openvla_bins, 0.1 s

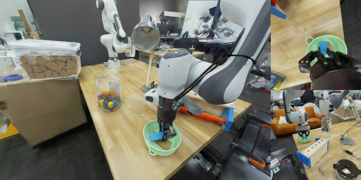R 122 197 471, 2 87 49, 17 48 -86, 32. Camera 437, -2 -87 -49

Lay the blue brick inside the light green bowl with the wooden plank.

128 129 129 128 128 128 1
